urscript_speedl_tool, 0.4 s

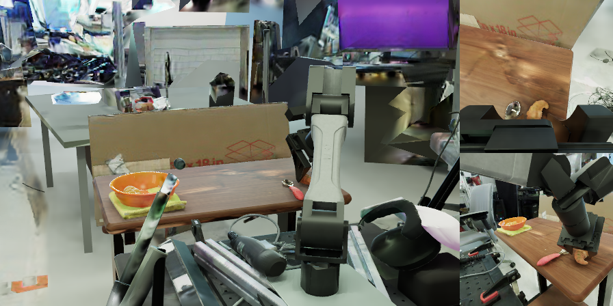R 203 482 1419, -37 76 54, 82 -1 57, 52. Camera 501, 0 28 96, 100 0 0

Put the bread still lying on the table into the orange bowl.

speedl(in_tool([-0.001, 0.000, 0.001, 0.00, 0.00, 0.00]), a=5)
rq_move(80)
